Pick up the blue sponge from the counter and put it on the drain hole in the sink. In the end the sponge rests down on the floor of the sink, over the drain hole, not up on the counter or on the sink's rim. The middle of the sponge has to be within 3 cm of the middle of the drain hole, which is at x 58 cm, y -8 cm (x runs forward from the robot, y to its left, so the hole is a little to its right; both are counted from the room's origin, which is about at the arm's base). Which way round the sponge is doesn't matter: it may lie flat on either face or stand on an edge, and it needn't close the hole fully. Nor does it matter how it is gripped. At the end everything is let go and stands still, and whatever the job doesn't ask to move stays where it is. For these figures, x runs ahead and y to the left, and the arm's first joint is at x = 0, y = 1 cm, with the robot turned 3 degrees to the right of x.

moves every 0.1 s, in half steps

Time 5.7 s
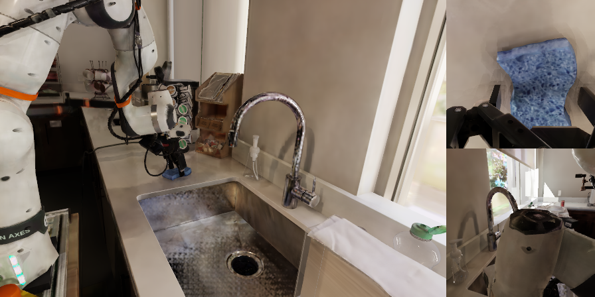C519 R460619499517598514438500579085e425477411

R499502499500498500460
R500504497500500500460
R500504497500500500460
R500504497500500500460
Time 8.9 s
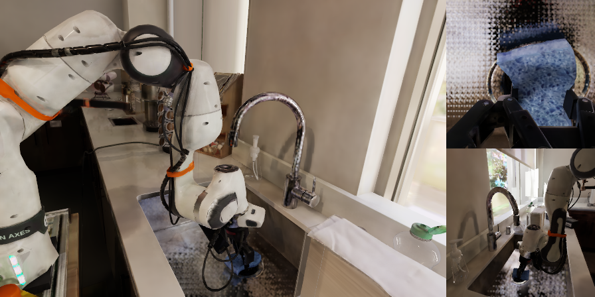C519 R526661422521597510460500592049e463505391

R523518501
R515510502
R510504502
R507502502
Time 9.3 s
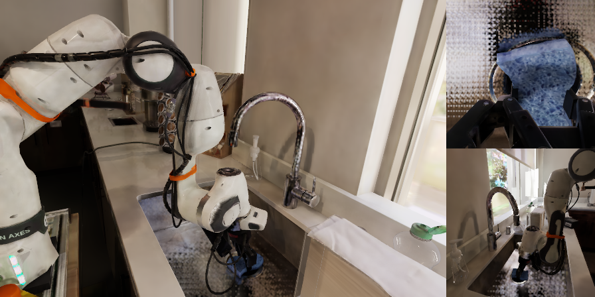C519 R528663422522597510460500591049e464508391

R506502500
R506500500
R504502499
hold
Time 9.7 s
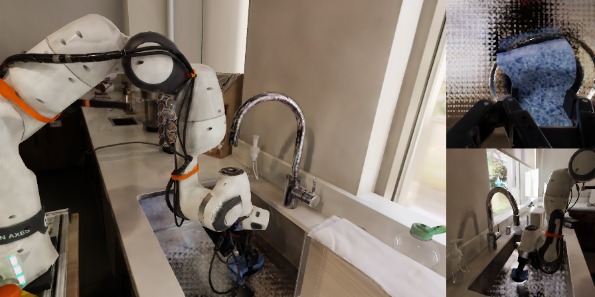C519 R529662422521597510458500591049e465508389

hold
hold
hold
hold
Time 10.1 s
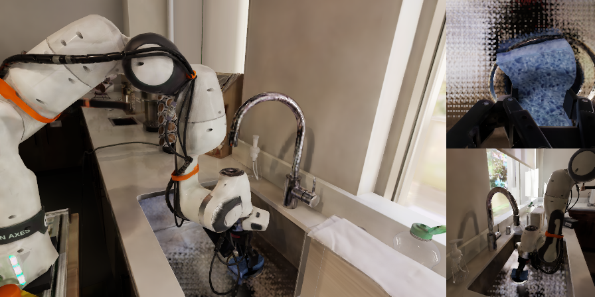C519 R529663423520597510458500591049e465508389

hold
hold
R500496500500502500540
R499496501500500500540
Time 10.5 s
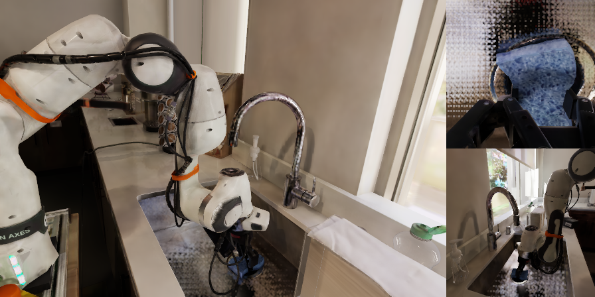C519 R529663422520597510458499591053e465508389

R499496501500500500540
R499494501499500499531
R494474497499500499523
R490454493499500499514
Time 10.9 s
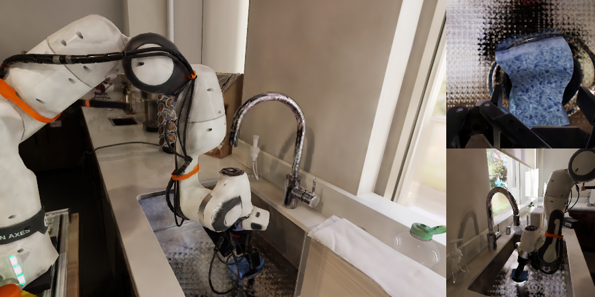C519 R529662423520597510458499591085e464507389

R477414478499500499505
R460380466
R441354451
R427340442500500500500
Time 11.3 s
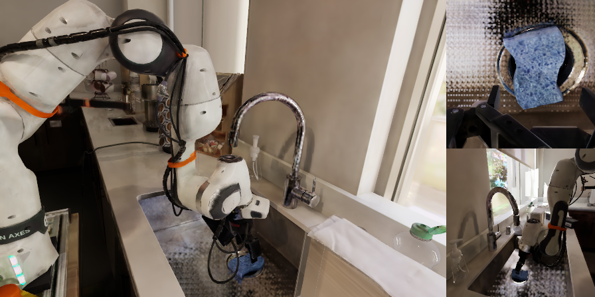C519 R528650421522597511458500591088e460497386

R424348442501500499500
R424364448500500497500
R435398460
R444424473499500499500
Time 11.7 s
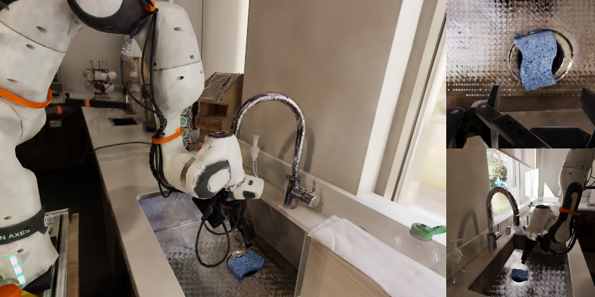C519 R522634415524596511459500591088e450483380

R457452483
R469472488
R476484489
R483488491
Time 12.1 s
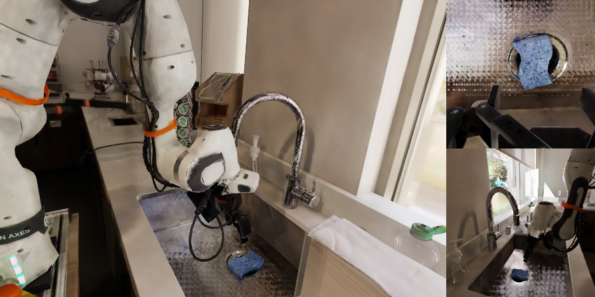C519 R519629414524596511458500591088e445479379

R486490491
R488488492
R489488491
R492490494
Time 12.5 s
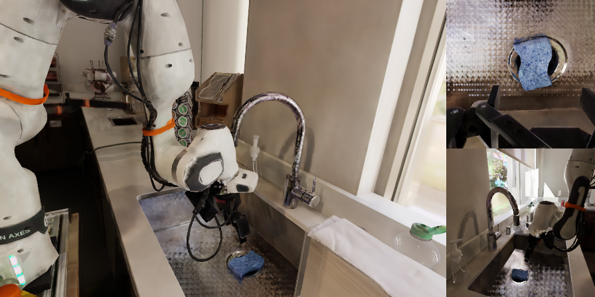C519 R518628414524596511459500591088e445478378

R494494497
hold
hold
hold
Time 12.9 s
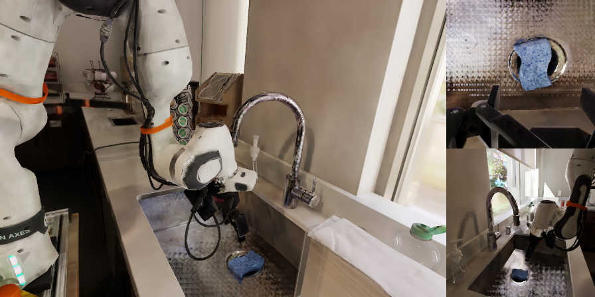C519 R517627413524596511459500591088e443477378

hold
R503502503
R503502503
R503502503
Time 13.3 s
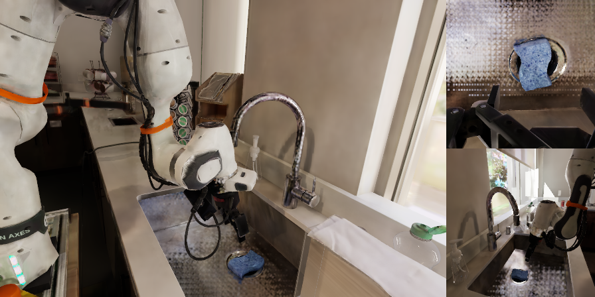C519 R517627413524596511459500591088e443477378

R503502500
R503502500
R503502500
R503502500
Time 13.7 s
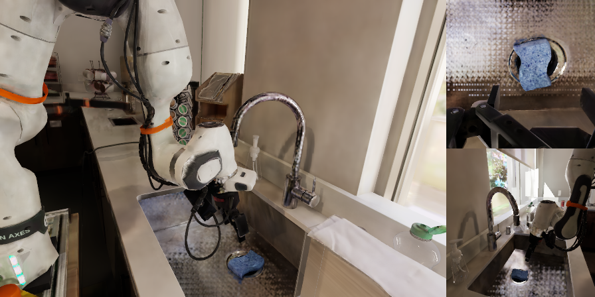C519 R517627413524596511458500591088e443477378

R503502500
R503502500
R503502500
R503502500
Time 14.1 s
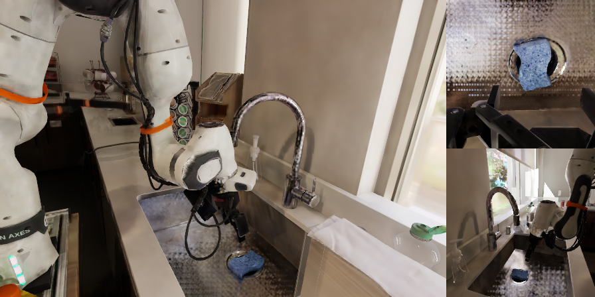C519 R517627413524596511458500591088e443477378

R503502500
R503502500
done
